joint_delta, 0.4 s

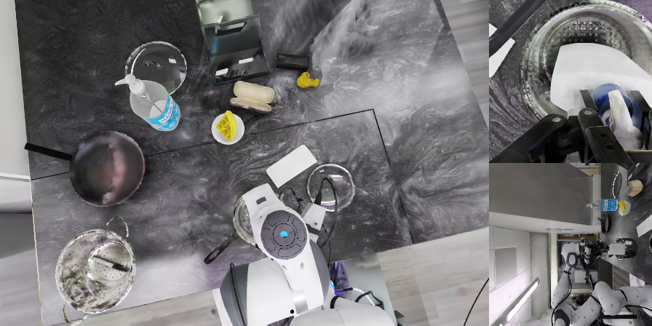R joints -6 -45 22 -154 17 109 -54, 302 108 197, -1 0 -100, -84 55 1, 30. Camera 364 145 935, 15 -2 -99, -23 -97 -2

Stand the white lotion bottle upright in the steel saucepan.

R506515518484510538509470
